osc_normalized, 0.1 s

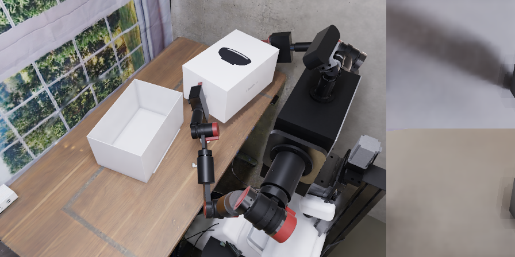R 383 -552 235, 94 11 -33, -34 6 -94, 63. L 474 -143 228, 41 -89 -20, 34 -6 94, 62. Camera -28 759 1190, 34 -55 -76, -85 -52 0

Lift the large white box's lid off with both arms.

[-0.006, -0.010, -0.041, 0.000, 0.000, 0.000, -0.77, -0.005, -0.005, -0.040, 0.000, 0.000, 0.000, -0.76]
